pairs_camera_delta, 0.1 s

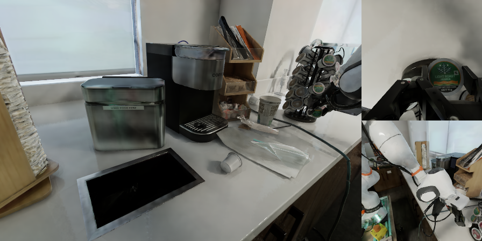R 595 -35 765, 3 58 81, -99 -10 11, 50. Camera 351, 4 -90 -43

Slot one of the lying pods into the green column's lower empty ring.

position x=+3 y=-3 z=+18 rotation rx=+0.8 ry=-0.4 rz=-0.5 grip=-40
